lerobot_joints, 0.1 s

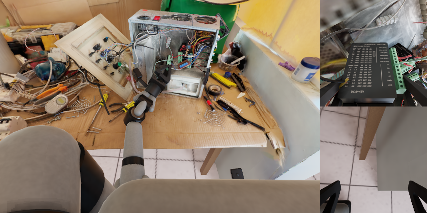R joints 54 20 9 -117 -5 13 1, 297 -273 -253, 73 -15 -67, 0 -98 22, 89. L joints 13 -10 -1 -106 51 27 -25, 631 34 108, 82 -49 29, -45 -26 86, 70. Torso joints 578. Base. Camera 63 59 497, 68 0 -73, 1 -100 1
{"right_j1.pos": 53.8, "right_j2.pos": 20.3, "right_j3.pos": 8.5, "right_j4.pos": -116.5, "right_j5.pos": -4.9, "right_j6.pos": 12.8, "right_j7.pos": 0.7, "right_grip.pos": 99, "left_j1.pos": 13.3, "left_j2.pos": -9.8, "left_j3.pos": -0.9, "left_j4.pos": -106.0, "left_j5.pos": 51.3, "left_j6.pos": 26.9, "left_j7.pos": -25.0, "left_grip.pos": 78, "t1.pos": 578.2, "forward.pos": 0.0, "left.pos": 0.0, "turn_left.pos": 0.0}

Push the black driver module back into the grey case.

{"right_j1.pos": 53.8, "right_j2.pos": 20.3, "right_j3.pos": 8.5, "right_j4.pos": -116.5, "right_j5.pos": -4.9, "right_j6.pos": 12.8, "right_j7.pos": 0.7, "right_grip.pos": 99, "left_j1.pos": 13.0, "left_j2.pos": -9.9, "left_j3.pos": -0.8, "left_j4.pos": -105.6, "left_j5.pos": 51.1, "left_j6.pos": 26.6, "left_j7.pos": -25.2, "left_grip.pos": 56, "t1.pos": 578.2, "forward.pos": 0.0, "left.pos": 0.0, "turn_left.pos": 0.0}
